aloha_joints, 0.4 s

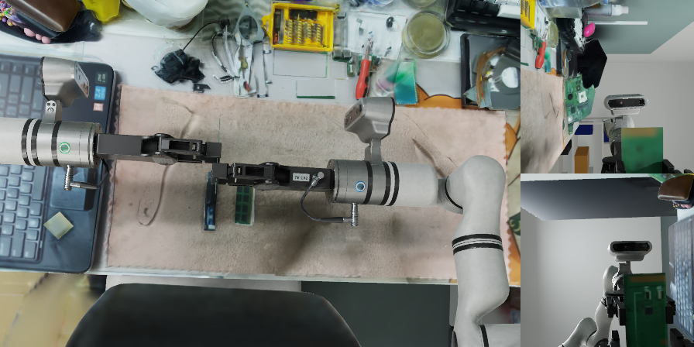R joints 10 112 -92 -66 -66 -91 165, 239 -6 208, 0 100 1, -1 1 -100, 58. L joints -18 -102 109 56 45 84 -154, 265 12 207, -1 -100 0, 0 0 100, 42. Camera 156 11 862, 13 -10 -99, 4 -99 10
[-0.314, -1.786, 1.901, 0.969, 0.790, 1.459, -2.685, 0.68, 0.174, 1.953, -1.610, -1.153, -1.150, -1.593, 2.873, 0.92]

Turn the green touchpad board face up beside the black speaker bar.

[-0.314, -1.786, 1.901, 0.969, 0.790, 1.459, -2.685, 0.50, 0.172, 1.951, -1.611, -1.155, -1.150, -1.592, 2.866, 0.29]
